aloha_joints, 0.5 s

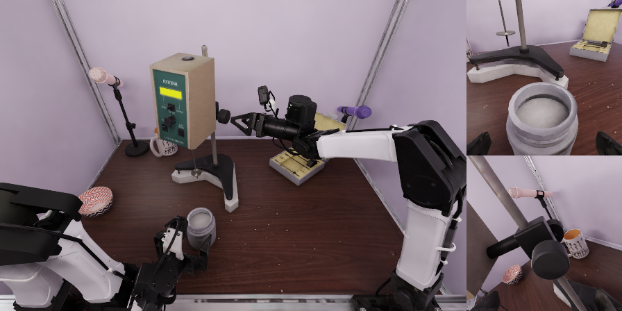R joints 32 109 77 31 -32 26, 428 -26 298, 44 90 -3, 80 -41 -44, 84. L joints -89 102 20 61 -67 -20, 160 107 100, 93 -34 -15, -34 -94 0, 94. Camera -166 -3 641, 77 0 -63, 0 -100 0
[-1.550, 1.784, 0.347, 1.058, -1.176, -0.354, 0.99, 0.560, 1.898, 1.348, 0.534, -0.555, 0.450, 0.89]

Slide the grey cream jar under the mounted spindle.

[-1.449, 1.853, 0.377, 1.169, -1.066, -0.252, 1.00, 0.560, 1.898, 1.348, 0.534, -0.555, 0.450, 0.90]
